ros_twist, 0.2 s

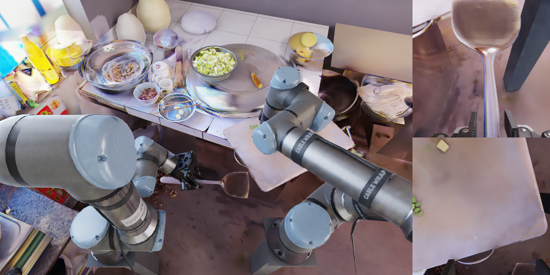R 323 -244 174, 0 0 -100, -99 -17 0, 87. L 224 5 22, -7 -62 -78, -99 13 -1, 34. Camera -193 -28 940, 57 1 -82, 0 -100 -1

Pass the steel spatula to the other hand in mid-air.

right_twist: {linear: {x: 0.000, y: 0.000, z: 0.000}, angular: {x: 0.00, y: 0.00, z: 0.00}}
right_gripper: {position: 0.088}
left_twist: {linear: {x: 0.007, y: 0.001, z: -0.060}, angular: {x: 0.00, y: 0.00, z: 0.00}}
left_gripper: {position: 0.000}
